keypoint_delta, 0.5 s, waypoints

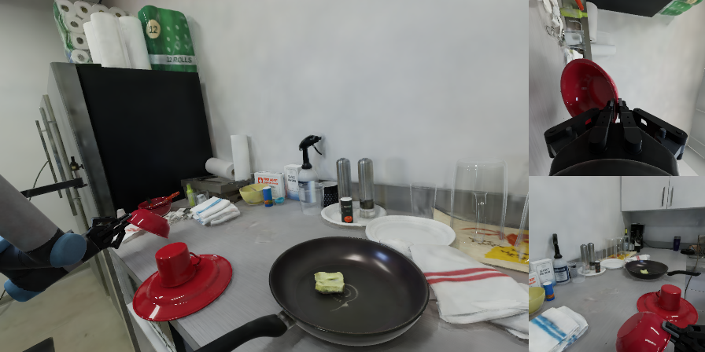R -497 249 729, 68 -30 67, -18 -95 -25, 7. Camera 392, -3 22 98, 99 14 0

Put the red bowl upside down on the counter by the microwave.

R499508479505486490505499494
